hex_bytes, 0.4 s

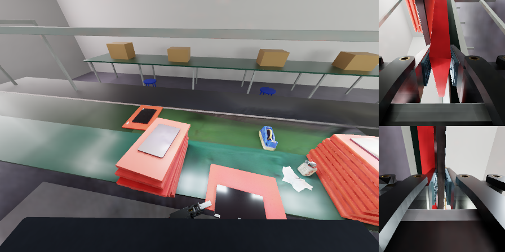R 247 740 141, 27 0 96, 1 -100 0, 10. L 104 760 223, 94 0 35, 0 100 0, 21. Base. Camera 771, 0 65 76, 100 0 0

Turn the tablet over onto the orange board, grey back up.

7F39197F47F57FF634FFF800800800800800800FFF800800800
